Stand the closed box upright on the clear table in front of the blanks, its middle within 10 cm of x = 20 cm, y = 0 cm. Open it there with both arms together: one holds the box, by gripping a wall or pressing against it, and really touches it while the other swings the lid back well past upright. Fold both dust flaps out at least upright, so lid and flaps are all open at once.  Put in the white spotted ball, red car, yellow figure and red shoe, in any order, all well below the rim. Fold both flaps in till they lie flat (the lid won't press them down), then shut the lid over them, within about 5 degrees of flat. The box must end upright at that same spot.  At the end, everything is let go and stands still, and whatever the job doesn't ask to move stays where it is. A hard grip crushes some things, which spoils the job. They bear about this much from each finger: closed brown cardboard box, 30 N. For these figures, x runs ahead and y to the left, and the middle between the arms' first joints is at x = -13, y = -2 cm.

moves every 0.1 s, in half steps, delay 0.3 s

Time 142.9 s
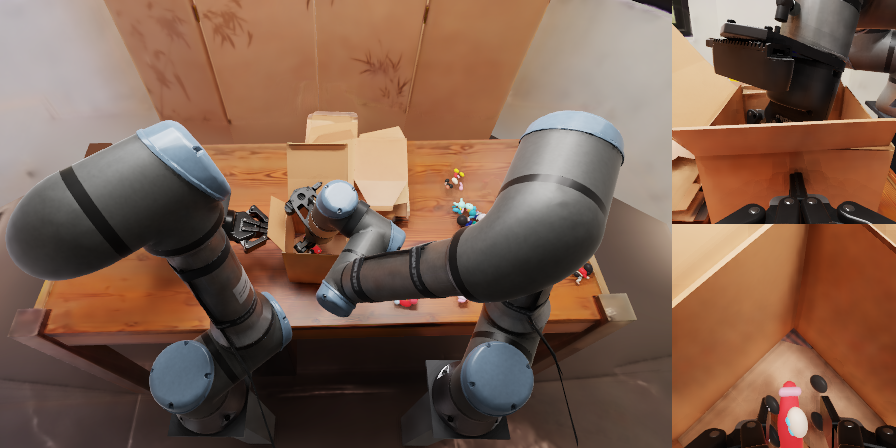C558 R483741379479595521572500570041 L469720374596527497498496400000

R500496500500500500512
R499496502500500500508
hold
R499496502
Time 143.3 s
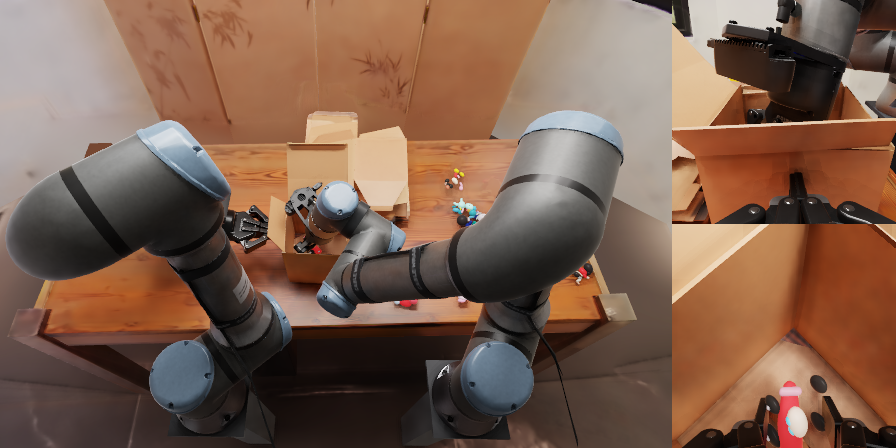C558 R483741379478595522572500570049 L469720374596527497498496400000

R499496502
hold
R499490502
R497466501
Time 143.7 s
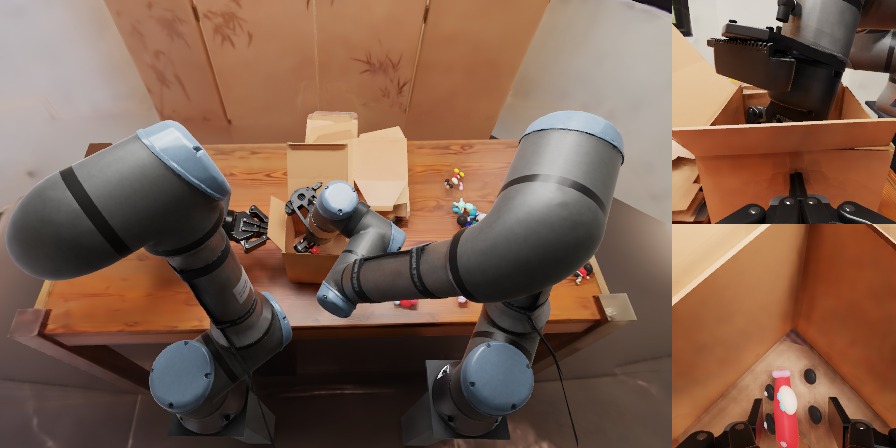C558 R483741379479595522572500570053 L469720374596527497498496400000

R497430501
R500386500
R507342495
R520304488
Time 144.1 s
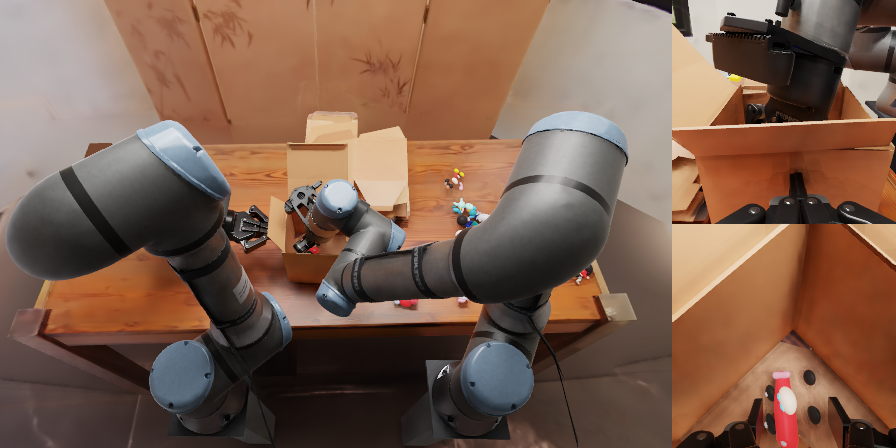C558 R483739379479595522572500570053 L469720374596527497498496400000

R539276477
R560260466
R582256454
R570316459
